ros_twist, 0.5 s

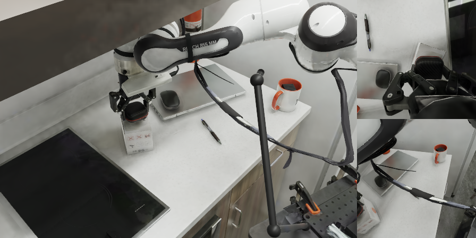R 629 428 116, -1 1 -100, -4 100 1, 74. Camera -166 723 812, 66 -38 -65, -50 -87 0

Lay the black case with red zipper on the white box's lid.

twist: {linear: {x: -0.001, y: 0.001, z: -0.001}, angular: {x: 0.00, y: 0.00, z: 0.00}}
gripper: {position: 0.033}
